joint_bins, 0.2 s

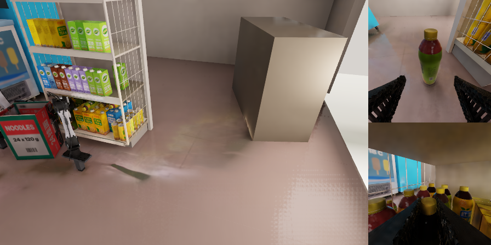R joints 48 116 53 80 17 -3, 390 -61 244, 83 48 27, 50 -86 -2, 30. L joints -14 99 19 58 0 1, 377 323 69, 90 -23 -38, -25 -97 0, 93. Camera -907 -1571 1074, 80 27 -53, 32 -95 0

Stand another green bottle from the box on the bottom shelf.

125 130 137 119 124 129 66 128 128 128 128 128 128 255
